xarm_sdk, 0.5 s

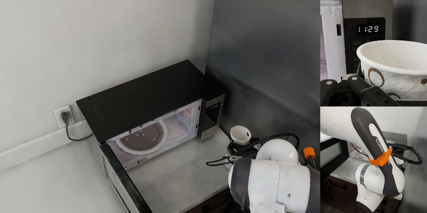R 584 -319 226, 100 -6 4, -6 -100 -2, 77. Camera -77 287 1253, 66 -25 -71, -35 -94 0
arm.set_servo_cartesian([584.2, -319.3, 226.1, -20.9, -87.4, -162.7])
arm.set_gripper_position(741)

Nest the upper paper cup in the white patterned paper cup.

arm.set_servo_cartesian([588.0, -323.1, 223.1, -1.0, -87.4, -183.6])
